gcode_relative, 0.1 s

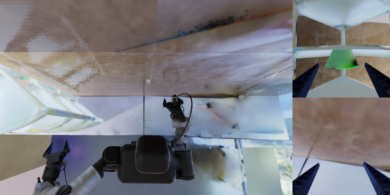R 443 -211 231, 81 13 -57, 16 -99 0, 103. L 82 636 344, 86 17 -48, -20 98 0, 103. Camera 184 0 1319, 24 0 -97, 0 -100 0

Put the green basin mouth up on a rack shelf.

T2 G91 G1 X-1.9 Y-0.4 Z0.6 A0.0 B0.0 C0.0 S103.4
